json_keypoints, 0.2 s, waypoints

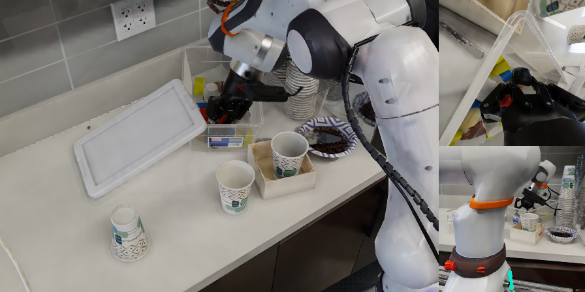R 628 29 55, -4 47 -88, -9 88 47, 45. Camera -212 526 1021, 59 -35 -73, -51 -86 0
{"arm": {"points": [631.9, -27.8, 160.8, 630.5, 0.6, 39.8, 624.5, 57.3, 70.5]}}

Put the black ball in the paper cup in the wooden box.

{"arm": {"points": [630.3, -27.5, 161.3, 625.9, 17.6, 49.5, 623.6, 38.8, 60.7]}}
